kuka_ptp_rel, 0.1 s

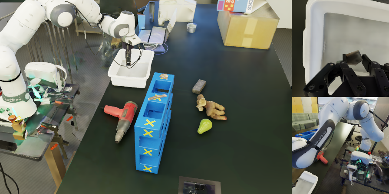R joints 38 46 11 -88 -10 133 46, 469 529 137, -2 2 -100, -12 99 2, 41. Camera 804 -922 1062, -12 76 -64, 99 15 0

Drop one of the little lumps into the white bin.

PTP_REL {A1 0.17, A2 0.92, A3 -0.06, A4 0.71, A5 -0.15, A6 0.13, A7 0.18}
GRIP(0.9)
